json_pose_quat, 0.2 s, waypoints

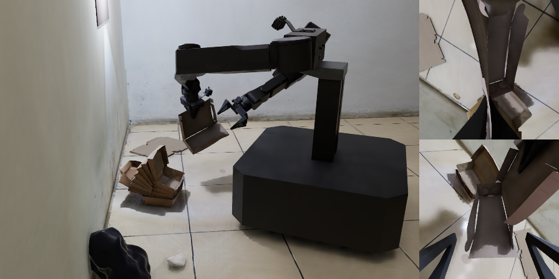R 363 -154 296, 62 57 -53, 77 -35 53, 99. L 477 -44 334, 5 -29 -95, -85 49 -20, 1. Camera -285 1665 903, 35 -87 -34, -93 -37 0
{"right": {"position": [0.363, -0.154, 0.296], "rotation": [0.014, -0.662, -0.572, -0.484], "gripper": 0.099}, "left": {"position": [0.477, -0.044, 0.334], "rotation": [0.050, 0.484, -0.862, 0.143], "gripper": 0.001}}

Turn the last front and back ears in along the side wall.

{"right": {"position": [0.387, -0.172, 0.277], "rotation": [0.025, -0.690, -0.546, -0.475], "gripper": 0.100}, "left": {"gripper": 0.000}}
